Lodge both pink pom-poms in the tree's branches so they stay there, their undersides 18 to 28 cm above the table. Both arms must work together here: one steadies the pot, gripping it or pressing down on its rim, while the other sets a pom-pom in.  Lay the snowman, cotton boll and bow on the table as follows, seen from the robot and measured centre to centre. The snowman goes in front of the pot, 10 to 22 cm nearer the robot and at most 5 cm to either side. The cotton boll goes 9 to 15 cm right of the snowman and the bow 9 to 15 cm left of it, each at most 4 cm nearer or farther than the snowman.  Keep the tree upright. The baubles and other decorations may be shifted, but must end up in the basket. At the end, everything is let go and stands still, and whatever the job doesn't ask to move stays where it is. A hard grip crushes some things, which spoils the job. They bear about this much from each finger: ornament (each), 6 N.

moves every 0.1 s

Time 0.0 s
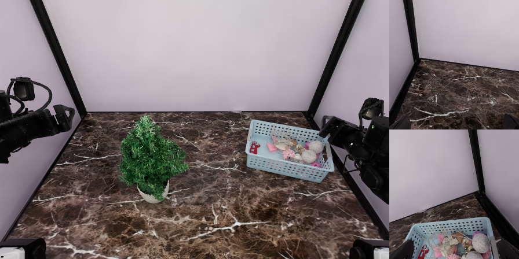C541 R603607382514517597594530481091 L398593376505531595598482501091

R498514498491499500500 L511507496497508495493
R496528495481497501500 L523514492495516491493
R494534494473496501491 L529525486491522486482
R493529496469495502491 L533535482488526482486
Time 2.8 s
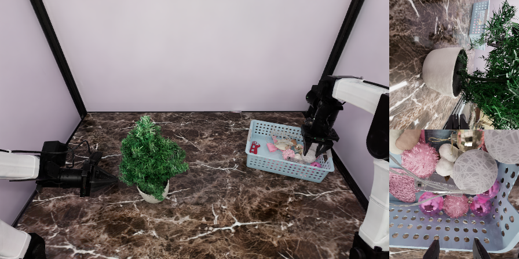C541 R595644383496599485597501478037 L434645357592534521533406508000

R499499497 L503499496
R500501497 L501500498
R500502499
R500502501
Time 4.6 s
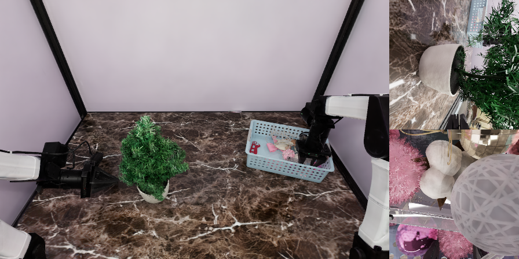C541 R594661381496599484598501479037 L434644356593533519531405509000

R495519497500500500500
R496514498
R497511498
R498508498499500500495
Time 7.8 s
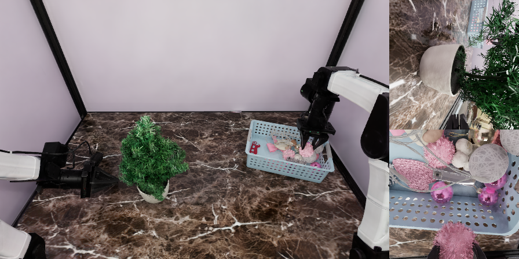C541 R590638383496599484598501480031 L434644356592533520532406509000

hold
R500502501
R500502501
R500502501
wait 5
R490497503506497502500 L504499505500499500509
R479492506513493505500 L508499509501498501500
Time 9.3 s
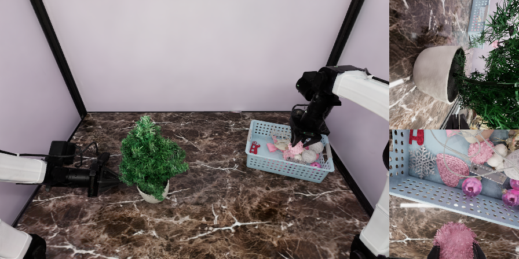C541 R575629379488599507599513496031 L440645358592534519532406510000

R436470493530478513500 L518496512503497500500
R436474495529479513500 L518497512502497500500
R434475496530479513500 L518497512503498500500
R433473498531479513500 L518499511503498500500
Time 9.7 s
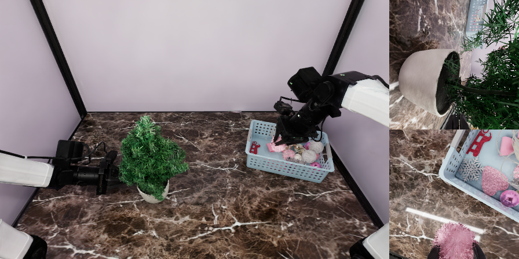C541 R557620373473592528595521522031 L446644359592533518532406508000

R430471498531479513500 L515504509
R428468499532480514500 L511507508502498500500
R424467499532480514500 L506510508502498500500
R423467498533481514500 L504511508502498500500
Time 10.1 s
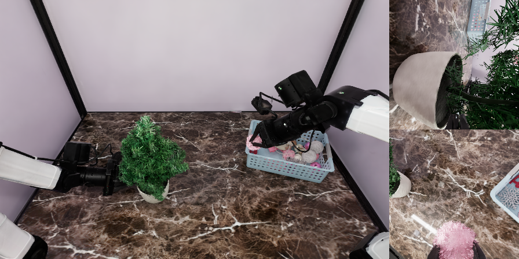C541 R535612367453578542584524549031 L450647359592534518533406509000

R421465499534481514500 L503511506502498500500
R421464499535482515500 L502510505502498500500
R421464499535482515500 L501510504502498501500
R421465499535482516500 L500511504501498501500
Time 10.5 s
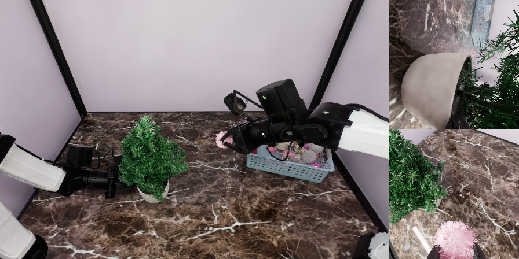C541 R515605362436561547570519569031 L450651359592534518533406511000

R421474499532483514500 L499511503500498502500
R422484498529484512500 L498511502498497503500
R436491499523488509500 L497513499496497504500
R450493500519491507500 L496516498495496504500
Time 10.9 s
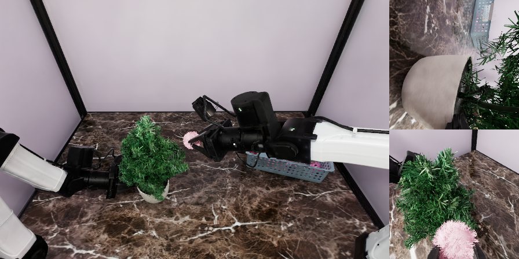C541 R492603358421543544552507585031 L450651360592534518532406509000

R470489504515495506500 L496516498495496504500
R482486507512498506500 L496515498495497504500
R488486507509500506500 L496515498494497504500
R490489507507500505500 L496515498494497504500
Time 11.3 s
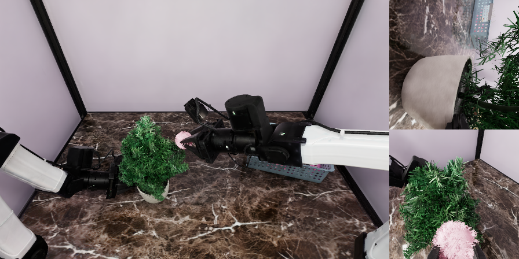C541 R488601358419537544549503587031 L450651360592533519532406508000

R491492506506501504500 L496516498494497505500
R492494505505501503500 L496516498494497505500
R493495505504501502500 L497515498494497504500
R495495503503500502500 L497514498494497504500
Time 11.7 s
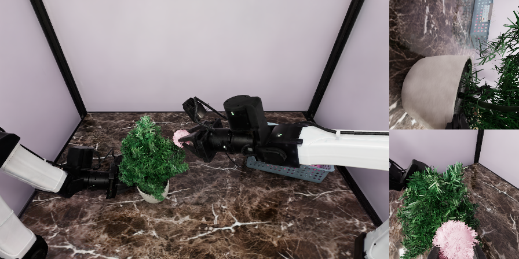C541 R486601359418535546549501587031 L450651360592533519532406508000

R497495502 L497514498494497504500
R499494501 L496514498494497504500
R499495501 L496514498494497504500
R500497500 L496515498494497504500
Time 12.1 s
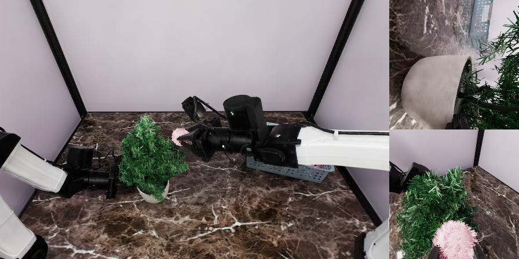C541 R485600360418533546549500587031 L450651360593533519532406508000

L497515497494497504500
L497514497494497504500
L496515497494497504500
L496514497494497504500
L496514497494497504500
L496514498494497504500
L496514497494497504500
L496514497494497504500
L496514497494497504500
R493501504 L496514497494497504500
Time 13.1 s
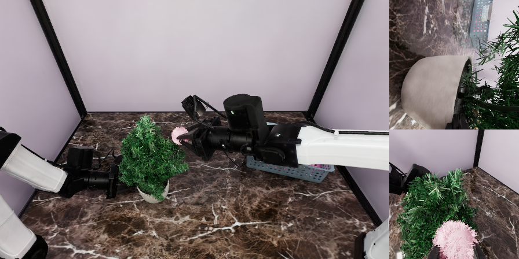C541 R485599360417532546549500587031 L451651360593533519532406508000

R484501508 L496514497494497504500
R473502515 L496514497494497504500
R466507518 L496514497494497504500
R475509512499499497500 L496514497494497504500
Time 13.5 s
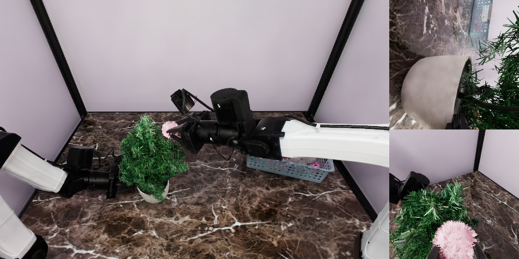C541 R477598365417531547549500587031 L451651360593533519532406508000

R478511510499499497500 L496514497494497504500
R481510508 L496514497494497504500
R483507507 L496514497494497504500
R487514504 L496514497494497504500
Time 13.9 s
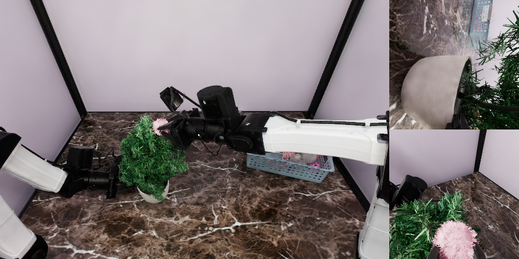C541 R472599368417532546549500587031 L451651360593533519532406508000

R492520501 L496514497494497504500
R495516500 L496514497494497504500
R496517499 L496514497494497504500
R497516499 L496514497494497504500
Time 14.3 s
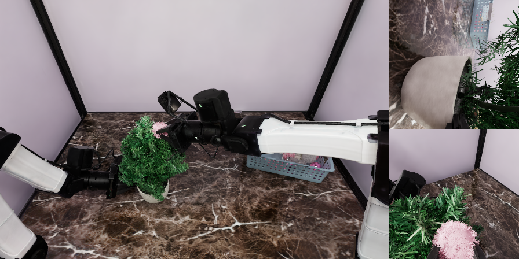C541 R471602369418533546549500587031 L451651360593533519532406508000

R497517498 L496514497494497504500
R497518498 L496514497494497504500
R498523498 L496514497494497504500
R498524498 L496514497494497504500
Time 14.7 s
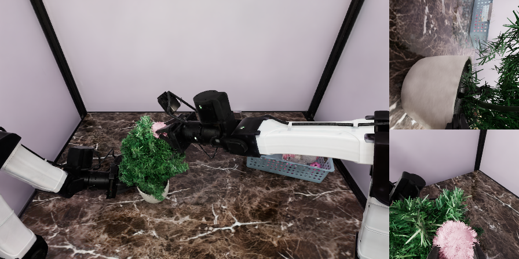C541 R470602369417532546549500587031 L451651360593533519532406508000

R499525497 L496514497494497504500
R499523497 L496514497494497504500
R499520497 L496514497494497504500
R498517497 L496514497494497504500
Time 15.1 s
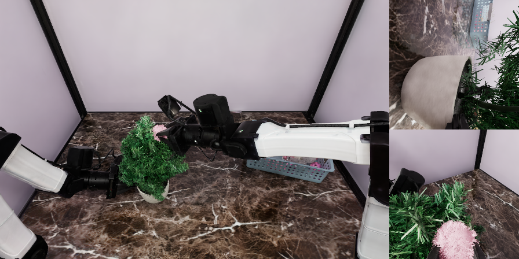C541 R470605369417532546549500587031 L451651360593533519532406508000

R499516497499499499515 L496514497494497504500
R499516497499499498515 L496514497494497504500
R499515497499499498511 L496514497494497504500
R499510498 L496514497494497504500
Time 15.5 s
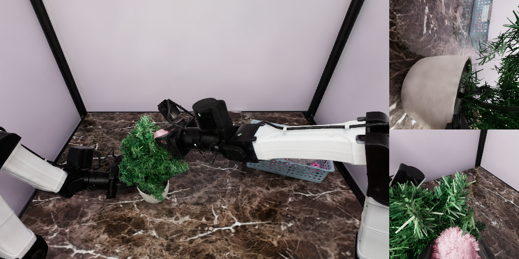C541 R470608369418533546549500587045 L451651360593533519532406508000

R500504499 L496514497494497504500
L496514497494497504500
L496514497494497504500
L496514497494497504500
L496514497494497504500
L496514497494497504500
L496514497494497504500
L496514497494497504500
L496514497494497504500
L496514497494497504500
L496514497494497504500
L496514497494497504500
L496514497494497504500
L496514497494497504500
L496514497494497504500
R506495496 L496514497494497504500
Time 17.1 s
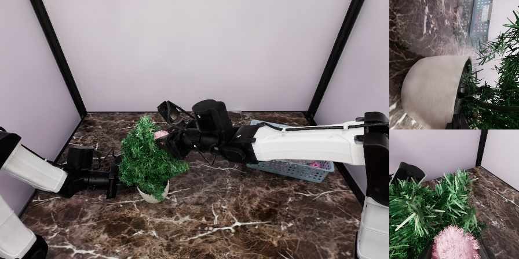C541 R470609368418533546548500587045 L451651360593533519532406508000

R512489492 L496514497494497504500
R524484486 L496514497494497504500
R534473480500499501500 L496514497494497504500
R554477473498500498500 L496514497494497504500
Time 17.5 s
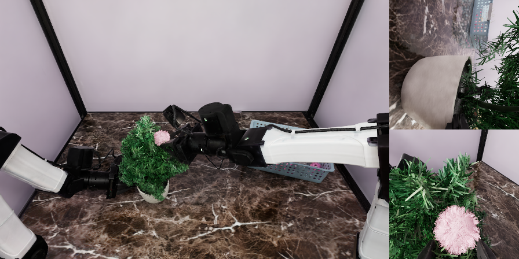C541 R476609364418536545548500588045 L451651360593533519532406508000

R567486469496500495500 L496514497494497504500
R575498481492503490500 L496514497494497504500
R576506497489507485500 L496514497494497504500
R573513514487510481500 L496514497494497504500
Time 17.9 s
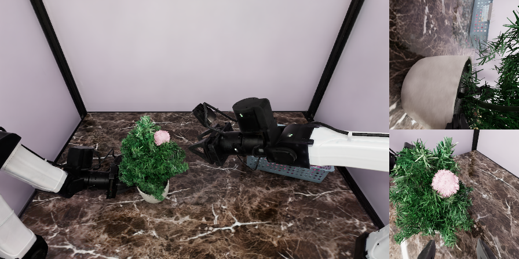C541 R497607360423545546552501586045 L451651360593533519532406508000

R572525519484511477500 L496514497494497504500
R571529520482510476500 L496514497494497504500
R569522520483510477500 L496514497494497504500
R567516520484510478500 L496514497494497504500
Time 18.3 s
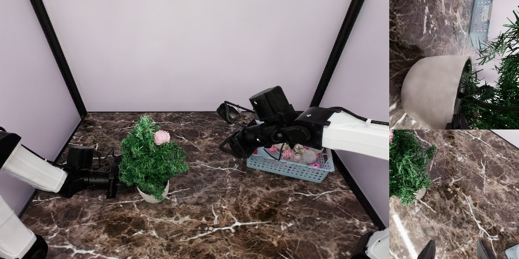C541 R519616369442568546564502577045 L451651360593533519532406508000

R566518520483510478500 L496514497494497504500
R567524520482510476495 L496514497494497504500
R568528520481510476495 L496514497494497504500
R569527519481510475500 L496514497494497504500
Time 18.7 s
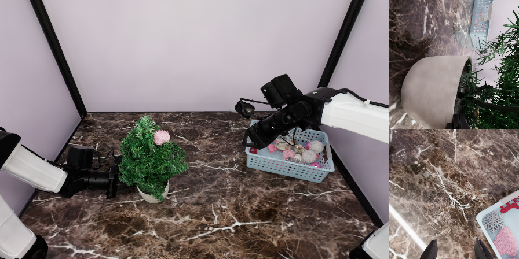C541 R538623379463584540573500568041 L451651360593533519532406508000

R569524519482511475500 L496514497494497504500
R569523521483511475500 L496514497494497504500
R569523522483511475500 L496514497494497504500
R570525522484510476500 L496514497494497504500
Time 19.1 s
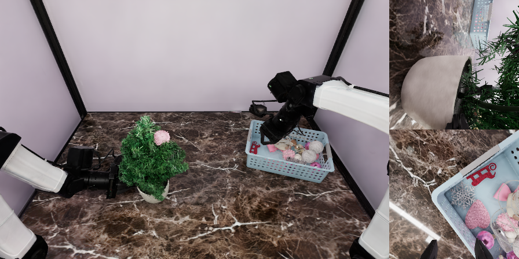C541 R557631388486595528580494559041 L451651360593533519532406508000

R570526521485509477500 L496514497494497504500
R569526519485509479500 L496514497494497504500
R566525520486509481500 L496514497494497504500
R553519517489507484500 L496514497494497504500
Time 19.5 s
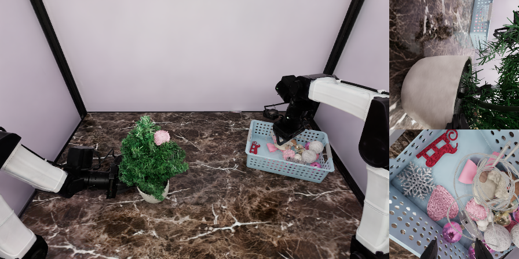C541 R576642397505599515585488551041 L451651360593533519532406508000

R541514511491505487500 L496514497494497504500
R525504502494502491500 L496514497494497504500
R514495498496501494500 L496514497494497504500
R508492496498500495500 L496514497494497504500
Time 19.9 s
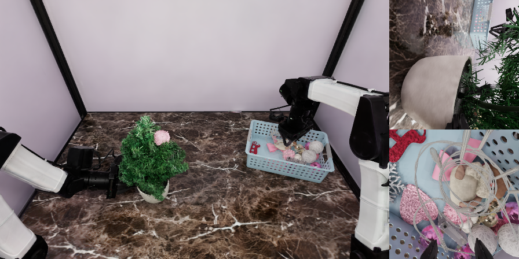C541 R583646400511599511586485549041 L451651360593533519532406508000

R506491496498500496500 L496514497494497504500
R506493496498500496500 L496514497494497504500
R506493496498500496500 L496514497494497504500
R505494497499500497500 L496514497494497504500
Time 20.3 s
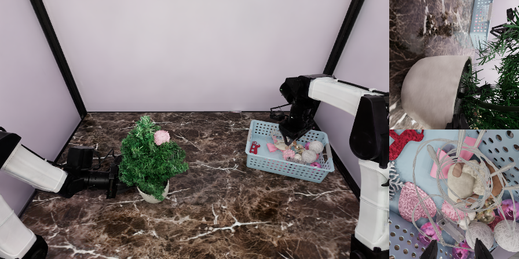C541 R584644400513599510586484549041 L451651360593533519532406508000

R504497497 L496514497494497504500
R502499497 L496514497494497504500
L496514497494497504500
L496514497494497504500
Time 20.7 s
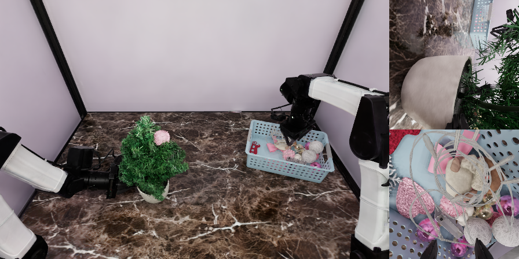C541 R585644399514599509585483550041 L451651360593533519532406508000

L496514497494497504500
L496514497494497504500
R499508506502501501500 L496514497494497504500
R498516511504501501500 L496514497494497504500
R499531509503501501500 L496514497494497504500
R500545505501501500500 L496514497494497504500
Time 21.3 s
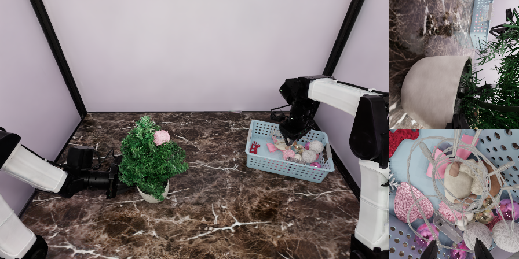C541 R585647400514598510585482549041 L451651360593533519532406508000

R501547502 L496514497494497504500
R500541505 L496514497494497504500
R501533507 L496514497494497504500
R502528507 L496514497494497504500
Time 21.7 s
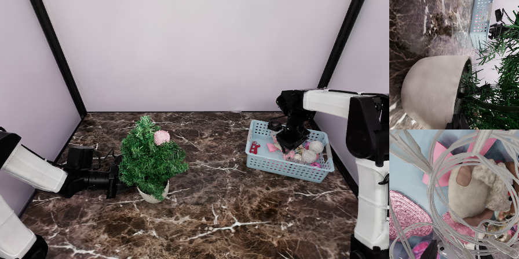C541 R585657400515599509585483549041 L451651360593533519532406508000

R503528504501501500500 L496514497494497504500
R504528501499501500500 L496514497494497504500
R504523500 L496514497494497504500
R503517499 L496514497494497504500
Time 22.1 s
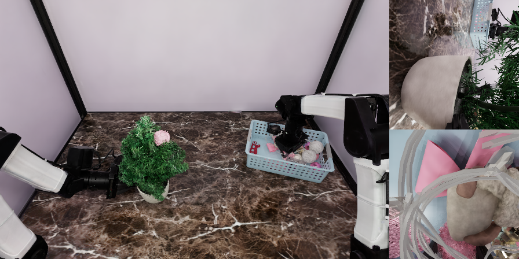C541 R586662401515598509585483549041 L451651360593533519532406508000

R502512498499500500495 L496514497494497504500
R501511498499500500495 L496514497494497504500
R501511498499500500495 L496514497494497504500
R501511497499500500495 L496514497494497504500
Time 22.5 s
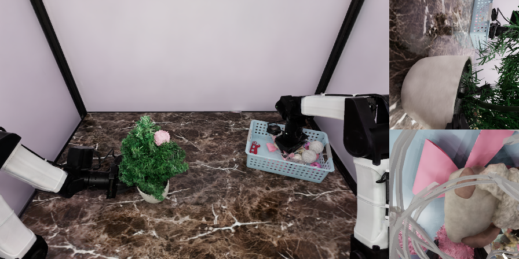C541 R586663401515598510585483549035 L451651360593533519532406508000

R501509498499500500495 L496514497494497504500
R501507498499500500495 L496514497494497504500
R501505498 L496514497494497504500
R500504497 L496514497494497504500
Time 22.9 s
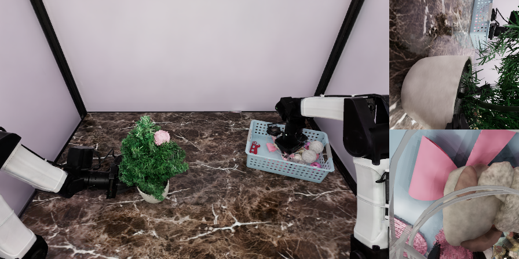C541 R586664401515598510585482549031 L451651360593533519532406508000

R500504497 L496514497494497504500
R500504497 L496514497494497504500
R499494492496500500500 L496514497494497504500
R499484486494501500500 L496514497494497504500
R497470484493501500495 L496514497494497504500
R496456482493500500495 L496514497494497504500
R493437494498500500495 L496514497494497504500
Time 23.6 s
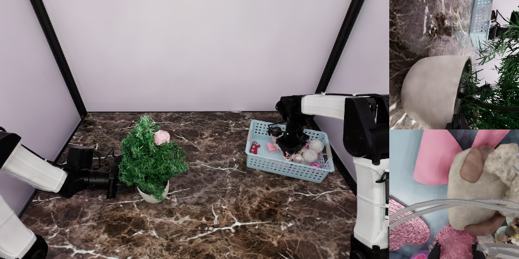C541 R586661398516599504585484550030 L451651360593533519532406508000

R492423505502501501509 L496514497494497504500
R492424511505501502500 L496514497494497504500
R492433510506501502500 L496514497494497504500
R493459499 L496514497494497504500
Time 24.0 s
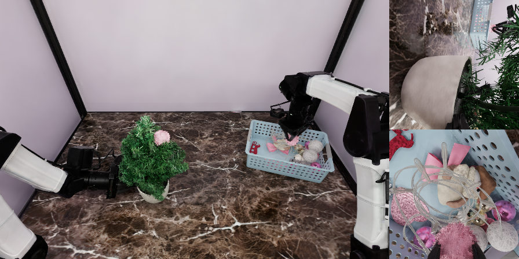C541 R586643404515598510585482549030 L451651360593533519532406508000

R494476493 L496514497494497504500
R494485493 L496514497494497504500
R494486496 L496514497494497504500
R493485499 L496514497494497504500
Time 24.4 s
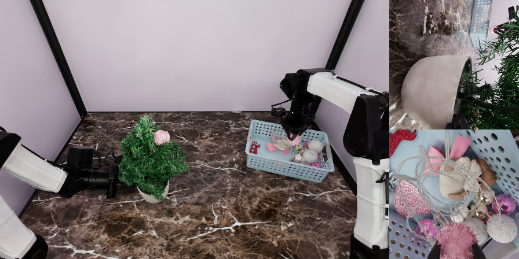C541 R586642402515599507585483549030 L451651360593533519532406508000

R493485500 L496514497494497504500
R494487501 L496514497494497504500
R495490501 L496514497494497504500
R498494500 L496514497494497504500
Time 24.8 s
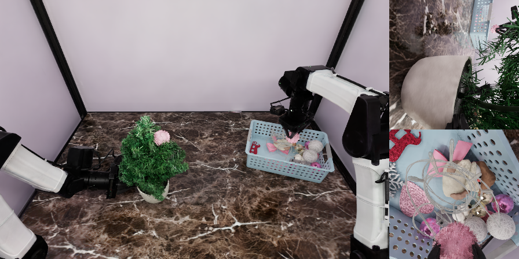C541 R584639402515599508586483549030 L451651360593533519532406508000

R499495500 L496514497494497504500
R500496500 L496514497494497504500
R500496501 L496514497494497504500
R500496501 L496514497494497504500
R500496501 L496514497494497504500
R500496501 L496514497494497504500
R500496501 L496514497494497504500
R500496501 L496514497494497504500
R500496501 L496514497494497504500
R500497501 L496514497494497504500
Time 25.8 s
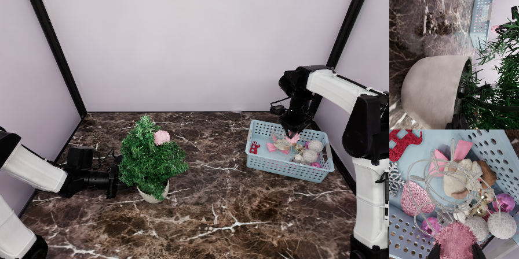C541 R584639402514599508586484549030 L451651360593533519532406508000

R500497501 L496514497494497504500
R500498501 L496514497494497504500
L496514497494497504500
L496514497494497504500
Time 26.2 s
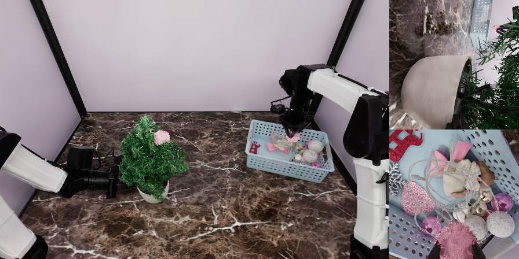C541 R584638402514599509586483548030 L451651360593533519532406508000

L496514497494497504500
L496514497494497504500
R488495498504498504500 L496514497494497504500
R476489496507497509500 L496514497494497504500
R459479484511494514500 L496514497494497504500
R446472475513492517500 L496514497494497504500
R438470469513491519500 L496514497494497504500
